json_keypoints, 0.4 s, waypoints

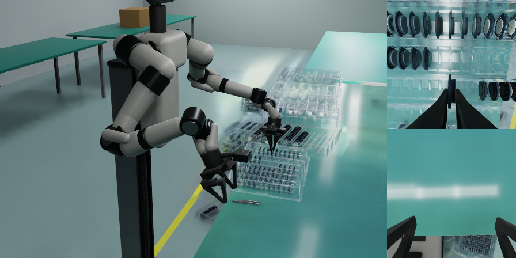R 411 -331 229, 46 1 -89, 1 -100 0, 89. L 389 352 98, 4 -24 -97, -100 -9 -2, 9. Base. Camera 745 -1402 830, -36 87 -34, 92 38 0
{"right": {"points": [355.8, -332.3, 335.7, 410.3, -277.0, 229.2, 411.4, -386.0, 229.0]}, "left": {"points": [385.1, 380.9, 214.8, 375.1, 350.8, 98.2, 403.9, 353.3, 98.7]}, "base": [0.0, 0.0, 0.000]}

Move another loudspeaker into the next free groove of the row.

{"right": {"points": [355.6, -332.2, 335.6, 410.3, -276.7, 229.2, 411.4, -386.3, 229.0]}, "left": {"points": [351.0, 401.0, 205.4, 342.4, 371.2, 88.8, 366.3, 372.9, 89.1]}}
